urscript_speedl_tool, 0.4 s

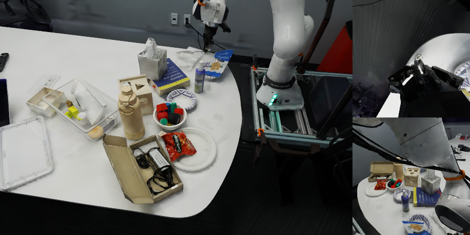R 184 827 1320, -14 99 -3, 23 1 -97, 16. Camera 857, 0 74 67, 100 0 0

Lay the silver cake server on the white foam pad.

speedl(in_tool([0.000, 0.002, 0.000, 0.00, 0.00, 0.01]), a=5)
rq_move(168)
